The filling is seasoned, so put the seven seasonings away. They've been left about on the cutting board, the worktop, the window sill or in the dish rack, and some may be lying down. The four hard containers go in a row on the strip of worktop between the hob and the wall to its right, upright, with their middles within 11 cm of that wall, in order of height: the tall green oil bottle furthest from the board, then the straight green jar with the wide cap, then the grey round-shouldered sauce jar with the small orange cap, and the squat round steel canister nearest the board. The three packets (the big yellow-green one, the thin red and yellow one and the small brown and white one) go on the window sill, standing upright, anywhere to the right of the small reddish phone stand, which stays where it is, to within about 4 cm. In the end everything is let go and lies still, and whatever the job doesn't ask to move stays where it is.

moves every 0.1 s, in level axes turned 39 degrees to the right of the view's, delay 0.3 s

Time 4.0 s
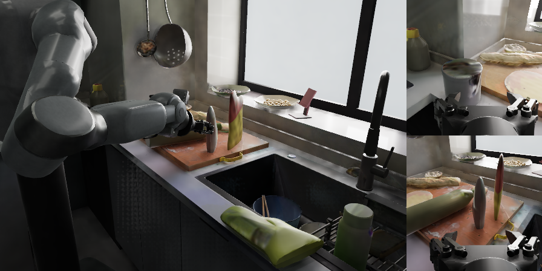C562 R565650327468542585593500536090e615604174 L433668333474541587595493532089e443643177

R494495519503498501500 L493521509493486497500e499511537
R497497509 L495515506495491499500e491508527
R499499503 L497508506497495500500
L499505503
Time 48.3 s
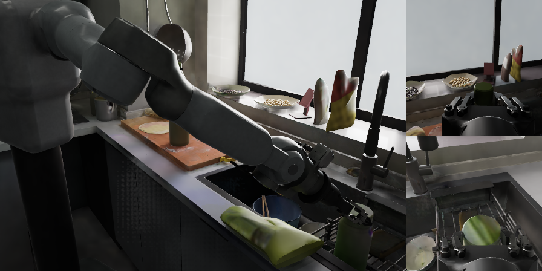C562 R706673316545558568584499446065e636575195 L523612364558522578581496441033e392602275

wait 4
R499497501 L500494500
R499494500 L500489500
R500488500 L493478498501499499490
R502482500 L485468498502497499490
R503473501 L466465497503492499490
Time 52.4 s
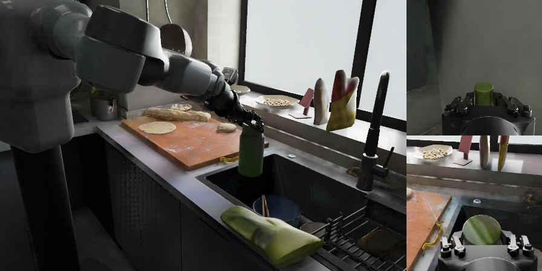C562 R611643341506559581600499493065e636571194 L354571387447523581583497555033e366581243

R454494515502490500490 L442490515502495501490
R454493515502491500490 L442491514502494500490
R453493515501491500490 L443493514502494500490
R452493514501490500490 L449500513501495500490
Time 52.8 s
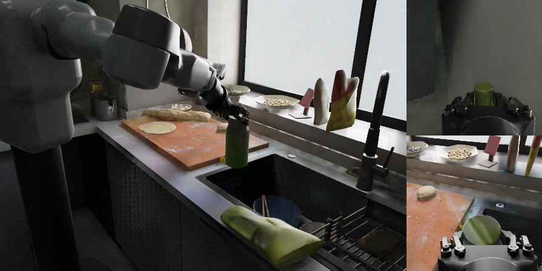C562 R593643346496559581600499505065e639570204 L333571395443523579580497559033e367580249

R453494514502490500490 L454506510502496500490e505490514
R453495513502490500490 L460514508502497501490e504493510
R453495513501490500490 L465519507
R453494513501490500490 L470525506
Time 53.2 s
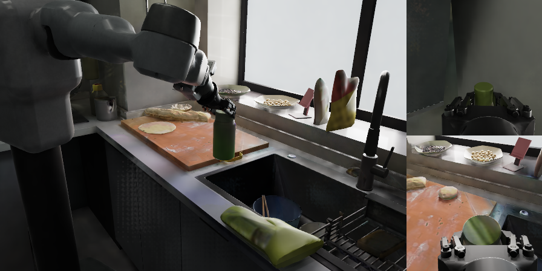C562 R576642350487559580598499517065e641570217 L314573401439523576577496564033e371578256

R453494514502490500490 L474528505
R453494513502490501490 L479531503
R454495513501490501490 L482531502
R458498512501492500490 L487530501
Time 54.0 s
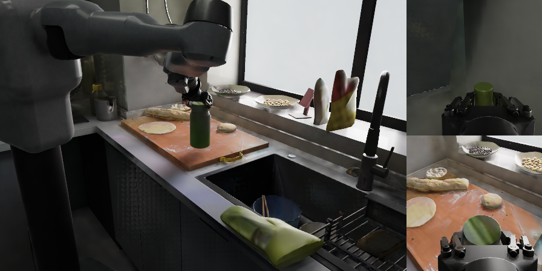C562 R541642357467559574591499541065e639567246 L296599406437522575576496565033e375582263

R498506503 L496511500
R499502502 L496499500
R499499502 L497494500
R499496503 L498492500
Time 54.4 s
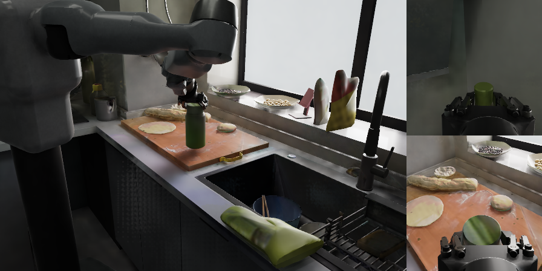C562 R536645358464559573589498545065e637567253 L296612406437523574576497565033e376585264

R499496503 L498492500
R499495502 L498492500
R499495502 L498491500
R499496502 L498493500
R499497502 L498495500
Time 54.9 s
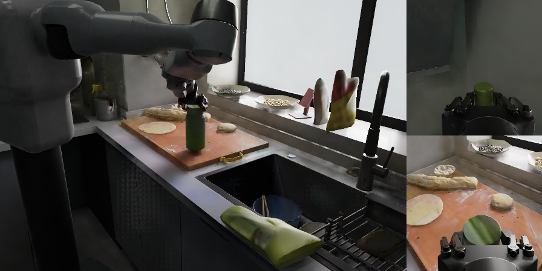C562 R536647358464559573589498545065e637567253 L295613406437523574576497565033e377586265

R500498501 L499496500
L499497499
L499498499
hold
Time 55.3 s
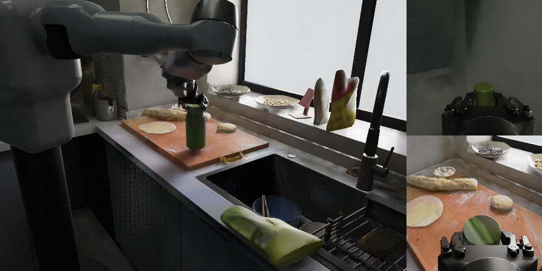C562 R535646358464558573589498545065e637567253 L295612406437522575576496565033e377586264

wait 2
R500503500 L501504500
R500507500 L501509500
R500511500 L501514500
R500513499 L500518499
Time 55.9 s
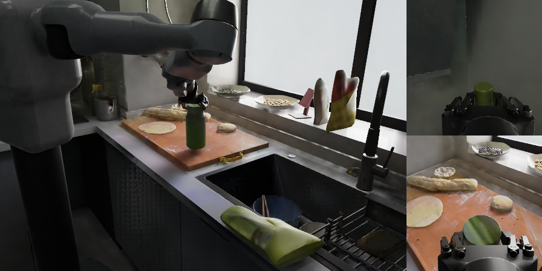C562 R535646358464558573589498545065e637567253 L295611406437521575576496565033e377586264

R499512499 L500515499
R499510499 L500513499
R500506499 L500508500
R500504499 L501506500
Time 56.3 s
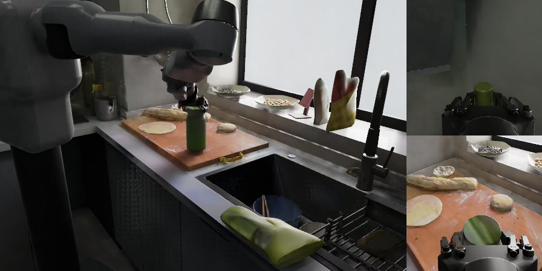C562 R535648358464558573589498545065e637568254 L295615406437521575576496565033e377587265

R500503499500500500516 L501504500500500499524
R500503499500500500516 L501504500499500499524
R501503499499500500514 L501505499499500499520
R501505498498500500505 L501512498498500499506
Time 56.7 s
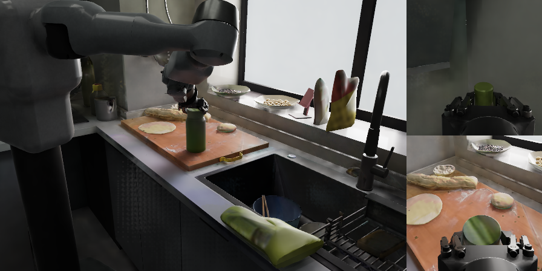C562 R535650358464557574589498545065e637568255 L294616406437520575576496565034e377588265

R501504499 L500511498
R501503499 L500507498
R500502499 L501504500
L501502500
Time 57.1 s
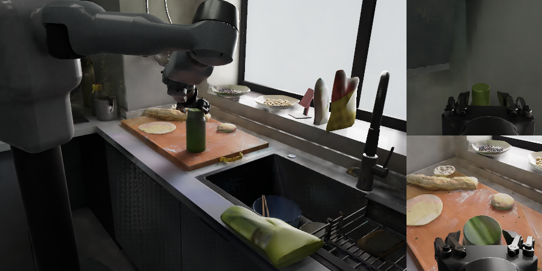C562 R535650359464557574589499545080e637568255 L294615406437520575576495565055e377588265

hold
hold
hold
R502498497 L504499496
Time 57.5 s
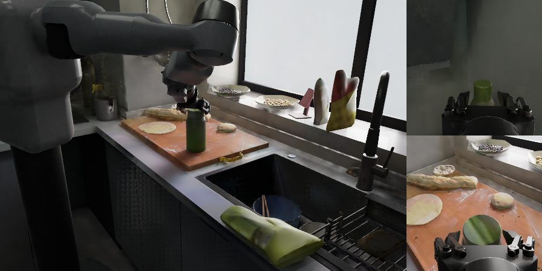C562 R535650358464558573589499545080e637568254 L295617406437521575576496565056e377588264

R503495494 L507498492
R507488488 L517494481
R510482483 L526490472
R515478479501500500500 L541491473499504501500
R519477475500499499500 L553493478499507500500
R528482473499497498500 L563500485498510500500
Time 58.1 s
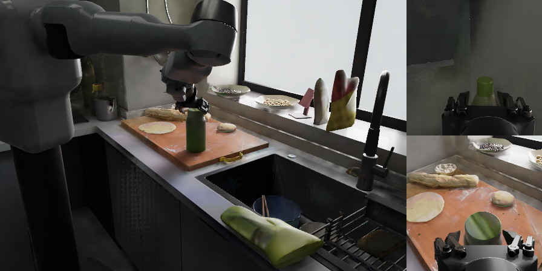C562 R537648355463559572589499546080e638568249 L298616399435521573574496567056e373588256

R533485473499496498500 L567503488497512501500
R544497474497494496500 L570506490496513500505e494498474
R548505473495491495500 L568507489496513500505e495499477
R554509476494492494500 L566505489497512500505
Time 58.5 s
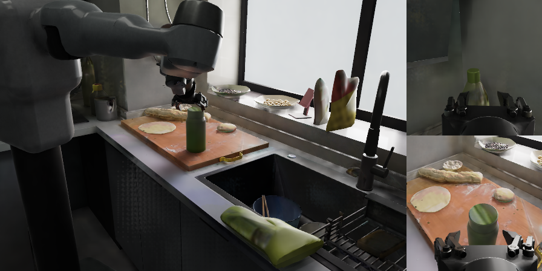C562 R543642343461561569586498551080e641569231 L317615390442523578580497560056e366586239

R554509475494492493500 L566506488497512500500
R552510474494491493506 L567506488497512500500
R551511473494491493506 L566507487496512500500
R550512473494491493506e496485483 L566507487496512500505
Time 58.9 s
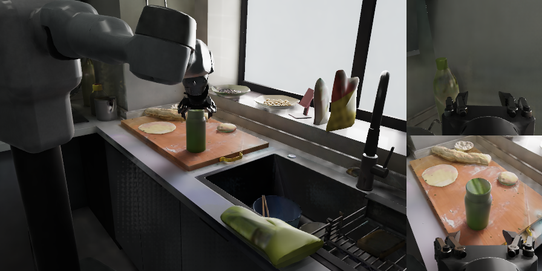C562 R559645330455569557576496565080e641570212 L345618386456528585589500546061e364584231

R549512473494491492500e497483488 L565506487497512500505
R549514470493491490500 L566507487496512500505
R547514470492491489500 L565507486496512500500e501508499
R546514471492491488500 L565506487497512500500e502512501
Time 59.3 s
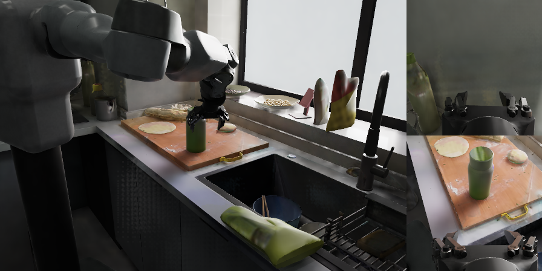C562 R578650318455578543564496576086e639567203 L371621381471532590595502530064e363582227

R544513471493492487500 L566507487497512500500
R543514470493492486500 L566506487497511500505
R542514469492492485500 L566505487497511500505
R542515468492493483500 L566505487497512500505
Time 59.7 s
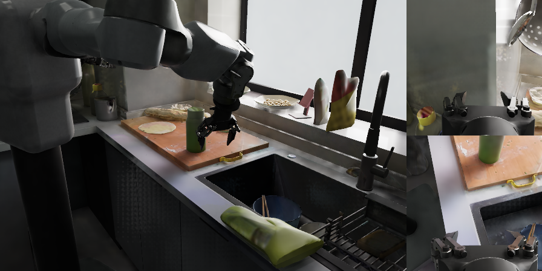C562 R596656304463589527552495585087e638563201 L398625375486537592599504514068e363585227

R541516467492493483500 L565504488497512500500
R536515467492493484500 L565504488497512500500
R533513470493493485500 L565504488497512500500
R527511475494495487500 L564504487498512500505
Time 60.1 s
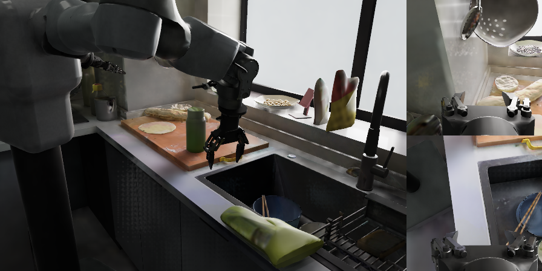C562 R614663292482597514541494591087e638559200 L424628369500543591600504498073e365590231

R522509479495496489500 L564504487498511499505
R514506486496497492500 L564505487497511500505
R509504490497498495500 L564504487497512500500
R504502495499498498500 L564504488497512499500e518508534
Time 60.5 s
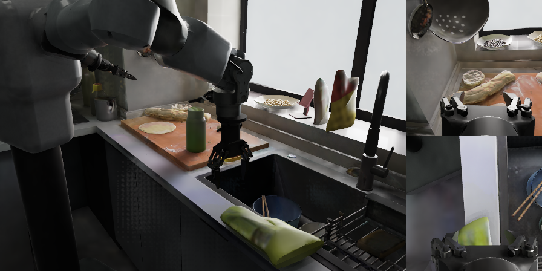C562 R627669281502600504532495595087e637555200 L451631363515547587598503482076e370597240

R500501498e500494502 L563505488496511499500e519504537
Re500494503 L563505488497511500505
R501499498 L562506488497511501505
L562507488497511500505
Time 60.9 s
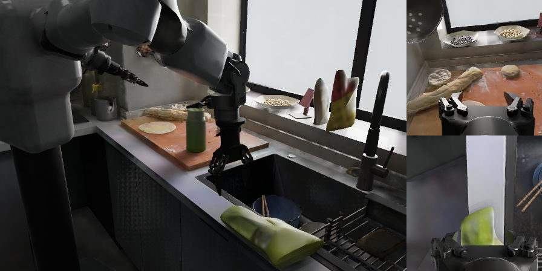C562 R631671277508600502529496596087e637554201 L478634357529551581594501466079e377604252

L561506489497511500500e528499537
L561507489497511500500e529493538
L560505490497511501500
L553506490497510500500
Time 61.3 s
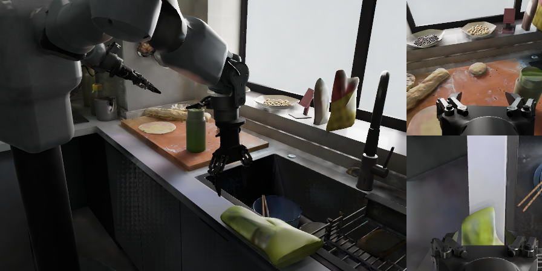C562 R631671277508600501529496596087e637552201 L504637351542555572587499451085e389608266

L544504493498508500500
L527504497499504501500e515484521
L518501498499503500500e507477519
L506500502
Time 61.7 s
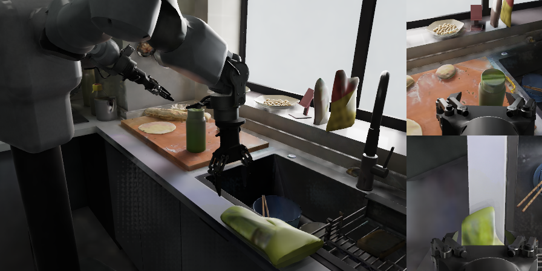C562 R631671277508600502528496596087e637552201 L528639345552558563579497438085e401607279

L502500502
hold
hold
hold
